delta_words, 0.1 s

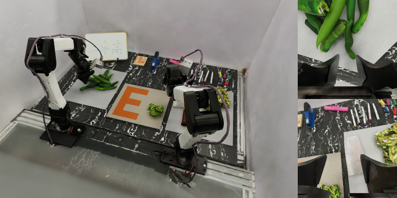R 150 686 777, 33 37 87, 91 14 -40, 88. L -379 758 889, 30 95 5, 15 1 -99, 41. Camera 829, -1 72 69, 100 1 0

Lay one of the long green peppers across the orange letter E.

R right 0 L near 3 tipnear 1 close 1
